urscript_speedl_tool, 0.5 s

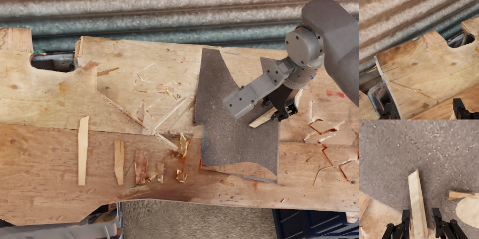R 271 819 377, 1 100 -2, -52 2 85, 26. L -424 648 302, 33 57 76, 92 -1 -39, 72. Camera 845, 9 92 39, 100 -10 0

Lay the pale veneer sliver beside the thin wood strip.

speedl(in_tool([0.002, -0.004, 0.019, 0.01, -0.01, -0.03]), a=5) # right
rq_move(163) # right
speedl(in_tool([0.000, 0.000, 0.000, 0.00, 0.00, 0.00]), a=5) # left
rq_move(0) # left
